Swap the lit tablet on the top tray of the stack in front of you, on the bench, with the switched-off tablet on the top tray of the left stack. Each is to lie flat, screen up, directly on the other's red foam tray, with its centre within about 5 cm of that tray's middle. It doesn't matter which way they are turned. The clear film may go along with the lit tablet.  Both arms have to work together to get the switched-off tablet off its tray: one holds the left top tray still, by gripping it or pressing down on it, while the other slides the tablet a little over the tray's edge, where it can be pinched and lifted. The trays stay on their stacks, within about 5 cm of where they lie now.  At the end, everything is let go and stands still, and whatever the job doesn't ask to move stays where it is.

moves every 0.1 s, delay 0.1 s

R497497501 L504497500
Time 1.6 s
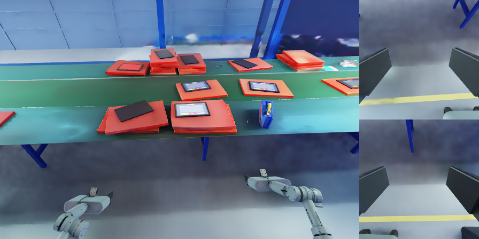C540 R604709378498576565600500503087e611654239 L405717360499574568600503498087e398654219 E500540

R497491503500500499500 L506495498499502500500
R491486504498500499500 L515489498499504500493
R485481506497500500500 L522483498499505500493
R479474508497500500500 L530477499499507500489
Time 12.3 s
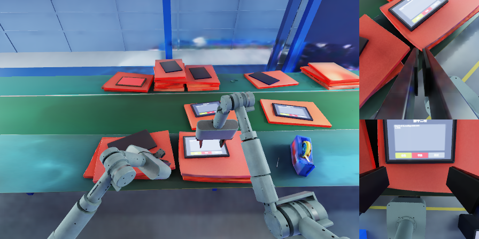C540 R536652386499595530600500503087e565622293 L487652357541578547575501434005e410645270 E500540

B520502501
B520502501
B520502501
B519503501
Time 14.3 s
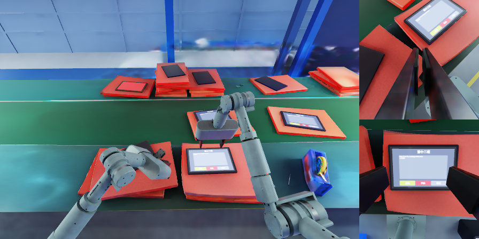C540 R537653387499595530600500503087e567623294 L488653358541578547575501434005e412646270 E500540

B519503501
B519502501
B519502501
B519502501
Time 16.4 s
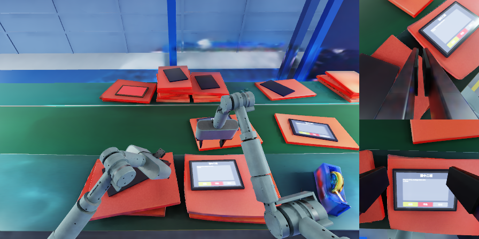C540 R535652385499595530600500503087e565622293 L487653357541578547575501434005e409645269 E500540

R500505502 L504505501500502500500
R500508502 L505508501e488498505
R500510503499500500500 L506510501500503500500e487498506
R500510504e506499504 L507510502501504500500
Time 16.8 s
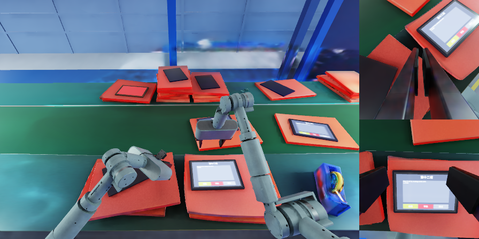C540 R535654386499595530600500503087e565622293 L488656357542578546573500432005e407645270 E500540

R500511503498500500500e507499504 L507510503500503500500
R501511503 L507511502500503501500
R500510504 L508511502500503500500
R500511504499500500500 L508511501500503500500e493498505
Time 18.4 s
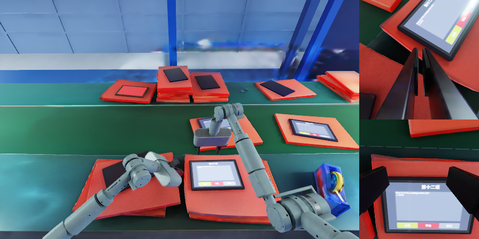C540 R535673392499597523600500503087e567620296 L502674361551578537558501419005e404643274 E500540

R500508503 L505507501500502500500
R500507502 L505507501
R499506501499500500500 L504506502500502500500
R500506502 L504506501
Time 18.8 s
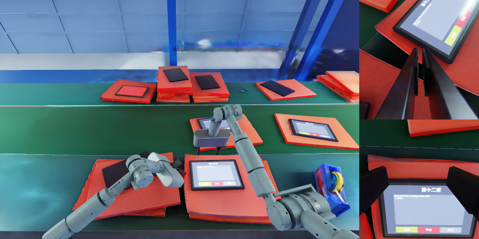C540 R535676393500598522600500503087e567619297 L504677361551578536556501417005e404642276 E500540

R500505503 L504505501500501500500
R500504502499500501500 L504505501
R500504502 L503504501500501500500
R500504503 L503503501
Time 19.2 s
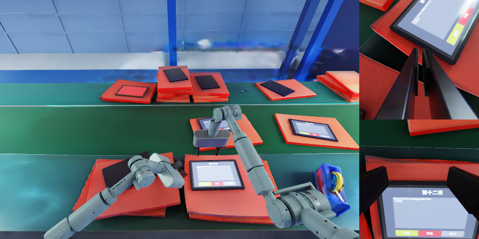C540 R535678394499598521600501503087e567618298 L504679362552578535555501417005e404642276 E500540

R500504502 L503503501
R500503502 L503503500500501500500
R500503502 L503503500e497497505
R499502502 L503502501e497497505
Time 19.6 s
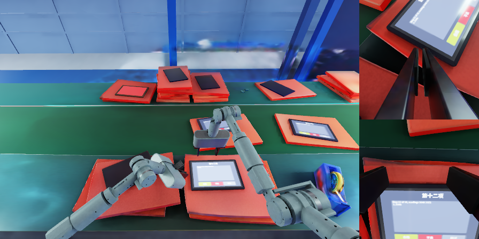C540 R535680395499598521600501503087e567617298 L507680362553578534554501416005e405642277 E500540

R500501501 L502501501
R500502501 L501502501
R500502502 L501502500
R500502502 L502502500
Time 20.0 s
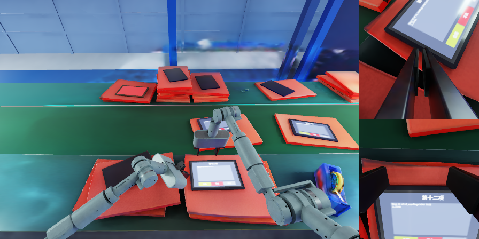C540 R535680396499598521600501503087e567617299 L507681362552578534554501416005e405641278 E500540

R500502502 L502502500
R500502502 L502502501
R499502502 L503502501
R499502502 L503502500
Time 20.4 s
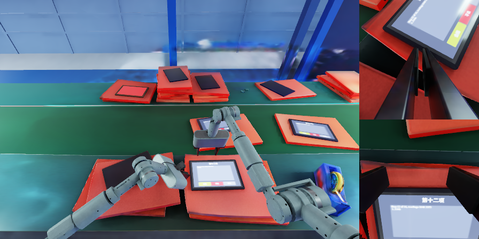C540 R535681396499598521600501503087e567616299 L508682362552578534554501416005e405641278 E500540

R500502502 L502501500
R500502502 L502502500
R500501502 L502501500
hold
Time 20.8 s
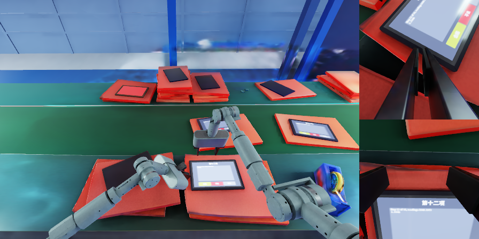C540 R535682397499598521600501503087e567615300 L509683362552578534554500416005e406641278 E500540

hold
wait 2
R500502500 L500501500
R500503500 L500503500
R500502500 L500502500
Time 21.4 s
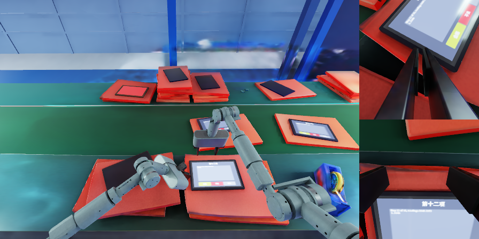C540 R535682398499598521600501503087e567615300 L509683362552578534554500416005e406641278 E500540

R500502500 L500502500
R500503500 L500503500
R500502500 L500502500
R500502500 L500502500
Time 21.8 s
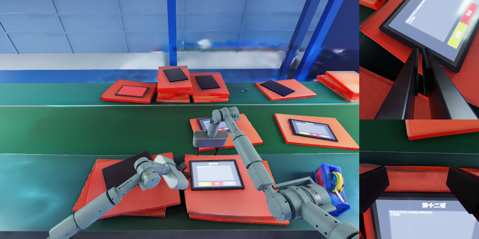C540 R535683398499598521600501503087e567615300 L509684363552578534554500416005e406641278 E500540

R500503500 L500503500
R500502500 L501502500
R500502499 L500502500
R500503499 L500503500
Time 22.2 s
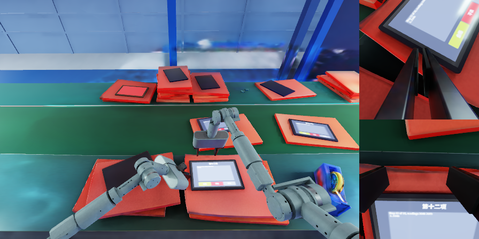C540 R535684398499598521600501503087e567615300 L509684363552578534554500416005e406641278 E500540

R500502500 L500503500
R500502500 L500502500
R500503500 L500502500
R500502500 L500502500
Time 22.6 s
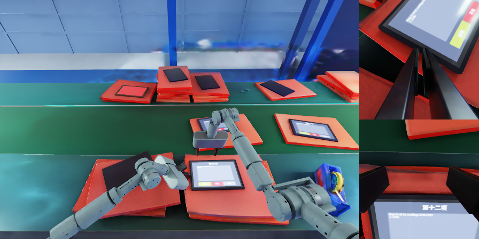C540 R535684398498598521600501503087e567615300 L509685363552578534554501416005e406641278 E500540

hold
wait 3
R500502500 L500501499
R500503500 L500502500
R500502500
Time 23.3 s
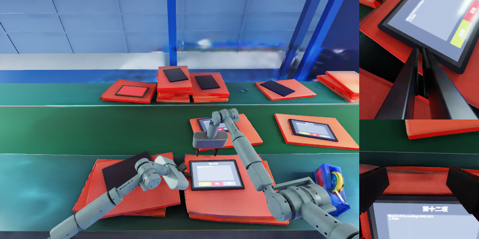C540 R534685398498598521600501503087e567615300 L509686363552578534554501416005e406641278 E500540

R500502500
R500503500 L500501500
R500502500
R500502500 L500501500
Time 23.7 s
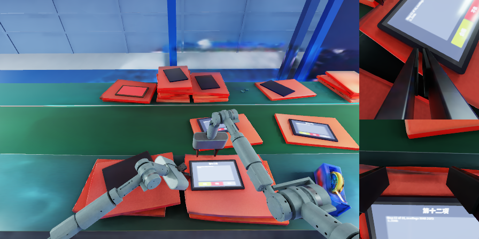C540 R534686398498598521600501503087e567615300 L509686363552578534554501416005e406641277 E500540

R500503500 L500502500
L500502499
R500502500
R500503500
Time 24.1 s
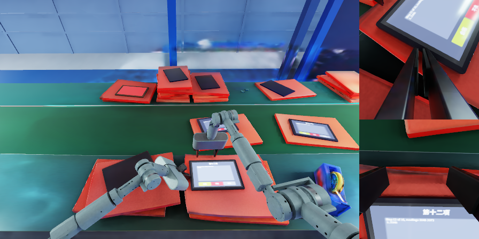C540 R534687398498598521600501503087e567615300 L509687363552578534554501416005e406641277 E500540

R500502499
R500502499
R500503500
R500502500
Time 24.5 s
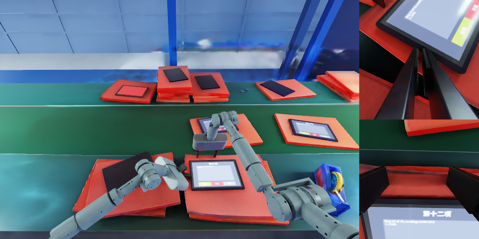C540 R534688398498598521600501503087e567615300 L509687363552578534554501416005e406641277 E500540

R500502500
R500503500
R500500500
R500500500
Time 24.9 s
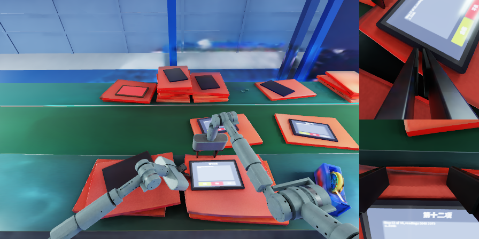C540 R534689398498598521600501503087e567615300 L509687363552578534554501416005e406641277 E500540

hold
R500500499
hold
hold
hold
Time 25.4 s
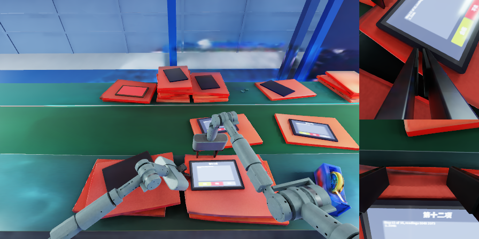C540 R534688398498598521600501503087e567615300 L509687363552578534554501416005e406641277 E500540

R500499499 L500501500
R500498498 L500502500
R500498498 L501502500
R500498498 L501502500
R500498498 L500502500
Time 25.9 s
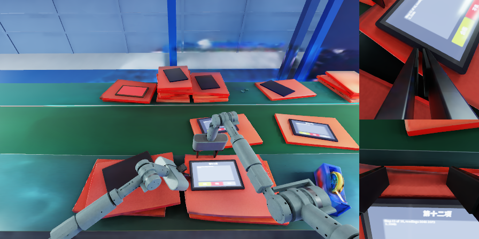C540 R534688398498598521600501503087e567616299 L509687363552578534554501416005e406641277 E500540

R500498498 L500502500
hold
hold
hold
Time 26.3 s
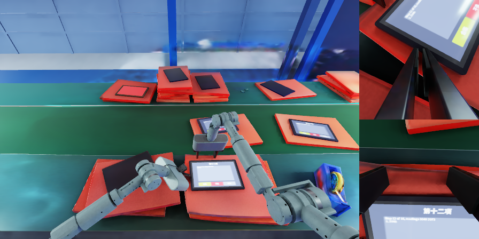C540 R534688397498598521600501503087e567617298 L509687363553578534554501416005e406641277 E500540

hold
R501500494
R501501488
R501502490499500499500
R500501490499498499500
R500499488500495500500
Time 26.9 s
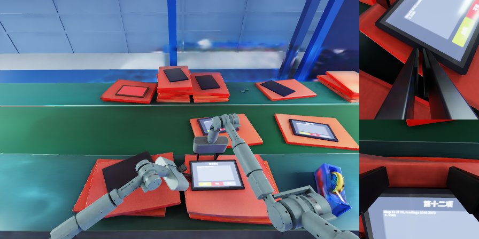C540 R535688393498598521600501503087e567620296 L510687363553578534554501416005e406641277 E500540

R500500492500497500500
R500501492500497500500
R500501489500495500500
R501501488500495500500
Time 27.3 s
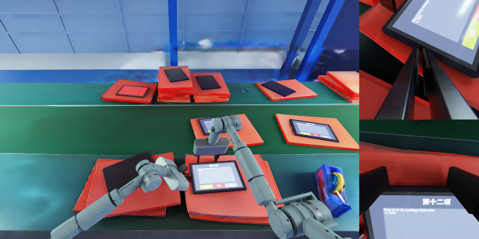C540 R535687390497598521600501508087e568624292 L510687363553577535554501416005e406641277 E500540

R501501487500495500500
R501501487500495500500
R500501487500495499500
R500501487500495499500
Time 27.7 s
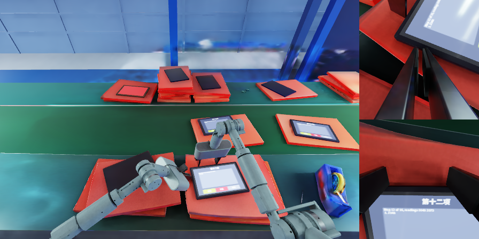C540 R535687384496597522599501516087e569629288 L510687363553577535554501416005e406641277 E500540

R501501487499495500500
R501501486499495500500
R501501487500495500500
R501502486500495500500e510509492
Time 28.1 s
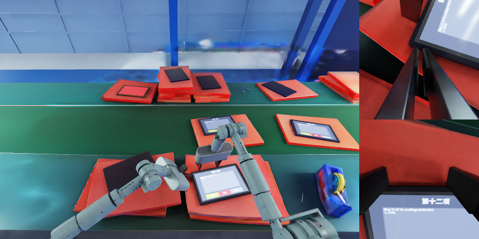C540 R535687379494598521597501524087e571632284 L510687363553577535554501416005e406641277 E500540

R501501486500495500500e510508493
R502501487500495499500
R501501486499495499500
R501501486499495500500
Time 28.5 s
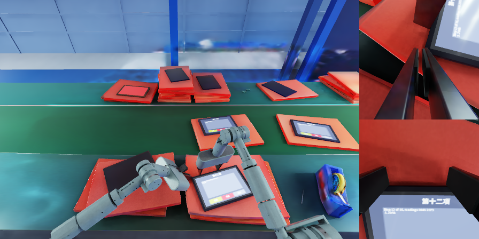C540 R535687374493597521596500530087e574636281 L510687363553577535554501416005e406641277 E500540

R501502486500495500500
R501501486500495500500
R502501487500495500500
R502501486500495500500
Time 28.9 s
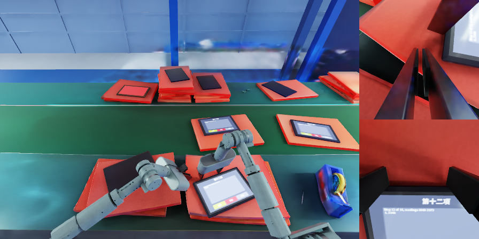C540 R535687369491597521593501537087e576638277 L510687363553577535554501416005e406641277 E500540

R501501485499495499500
R501501486499495499500e510505494
R502501487500495500500e512506493
R503499493 L501498500
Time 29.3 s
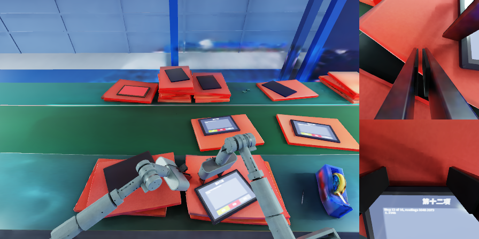C540 R535687362490598519590501544087e578641274 L510687363553577535554501416005e406641277 E500540

R501496498 L501495500
R498491501500498500500 L497490501500499500500
R496487503 L494486503499497500500
R492483504502496499500 L488483507499495501500
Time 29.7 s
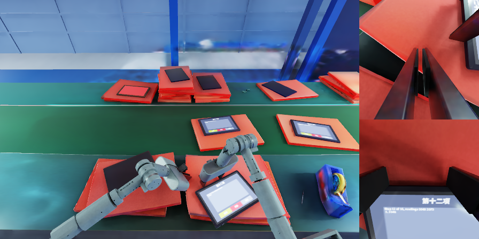C540 R536685361490598518589501546087e579641275 L509685362552578534555500417005e406641277 E500540

R488479506503493499500 L482479510499493502500
R486478506503491500491 L477477512498490502507
R484478507503490500491 L473477514498489502507
R484478507503490499492 L472478514498489502506e493493511
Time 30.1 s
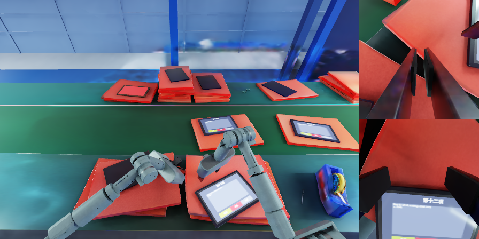C540 R530676364489597521582497557080e577638279 L499676367544581538566499425011e405640279 E500540

R484477507504490499494 L472478514498488502505e494492512
R483477507504490499493 L471477515498488502507
R483478507503490499494 L472477515498489502505
R483478507503490500493 L472477515498489502506
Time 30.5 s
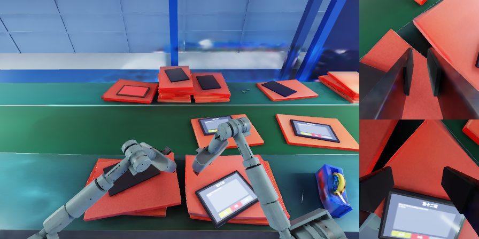C540 R523668366487596524573493568071e575634284 L488668372535584541577499437020e404637283 E500540

R483478507504490500494 L472477515498488502505
R486481506503492499494 L476480513498490502500
R488483505502493499495 L480483511499492501500
R491487504502495500500 L486487508499494501505
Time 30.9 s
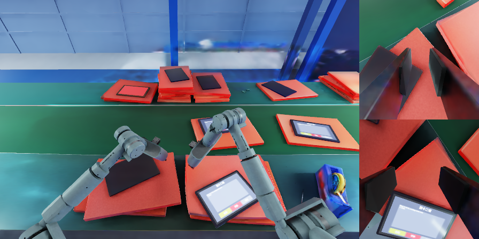C540 R517659369484595526563490577063e573630288 L475660378525587543587500450025e404634288 E500540

R495493502501497500500 L492492505499496501505
R498497501 L497496503
Le495498502
Le495499502
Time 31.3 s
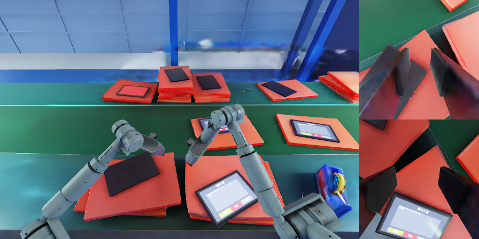C540 R515657370483595526560489579062e572628290 L473656380522587544589501455030e404632290 E500540

hold
hold
hold
R499500500501499500500 L499501500
R498502501501498499500 L497501501500499500500
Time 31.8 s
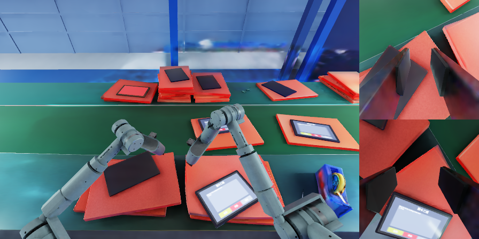C540 R514657370483595526560489579062e572628290 L472656380521587544589501455030e404632290 E500540

R496504502502495499495 L494503502499496500500
R493505503504493499495 L493505503498494500500
R492506503504492498494 L492505504498494500507
R491507503504491498495 L490506505498493500507
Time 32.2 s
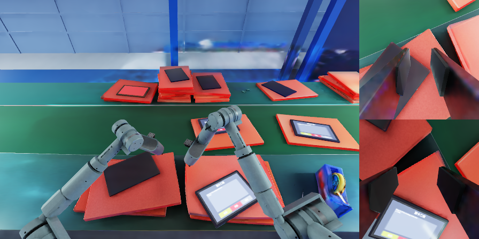C540 R511658371482594529551483584056e573629290 L469659381518588544592500461035e404632290 E500540

R491507504505491498494 L490506505498493499505
R492507504505491498495 L490506505498493499500e497497503
R492507504504490498495e496503495 L489507505497493500500e497496504
R491507504504490498500e495503495 L489506506498493500500
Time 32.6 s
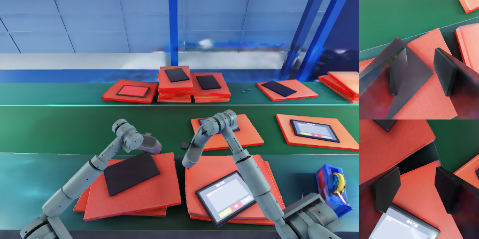C540 R508660373481592533539477589050e573630289 L466661383515589543596498471040e404631290 E500540

R490507503504491498495 L490506505498492500507
R491507503505491498495 L490506504497493500507
R491507504505491498494 L490506505498493500505
R491507504504491498495 L489506505498493500500
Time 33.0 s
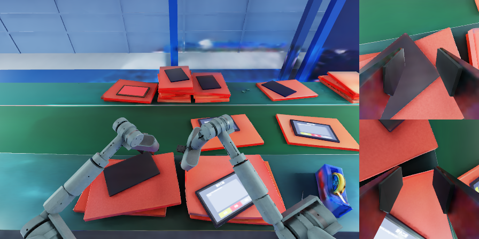C540 R503664375478590537524469592042e573631287 L460664386510591540599497483049e404630292 E500540

R491507504504490498495 L489506505497493500500e497495505
R491507504505490498500 L490506505498493500500e496495506
R491507504505491498495e498503495 L489505506498493500507
R491507503504491498495e496503495 L489506505498492500507
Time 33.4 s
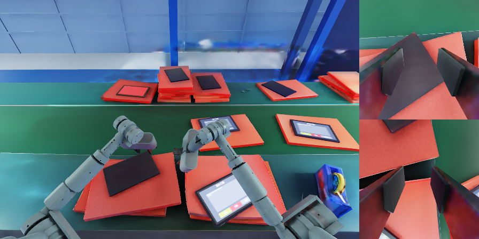C540 R499667377476589539509462592036e574632287 L456667388506592538600496494055e404629293 E500540

R491508503504491498494 L490506505498493500505
R491507504504491498495 L489506505497493500500
R492507503504490498495 L489505505498492500500
R491507504505490498500 L490505505498493500500
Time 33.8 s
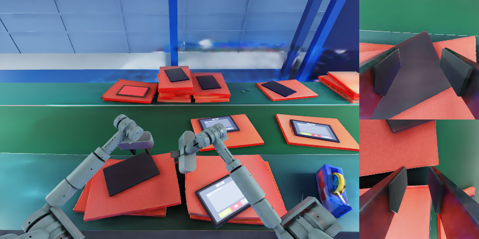C540 R494670378471587541494456590029e574632286 L451670390501594535600497506059e405628294 E500540

R491507504505491498495 L490506505498493500507e496494506
R491507504504491498495 L490506505498493500507e495493507
R491507504504491498494 L489506505498493500505
R491506504505491498495e496502496 L489506506498493500500
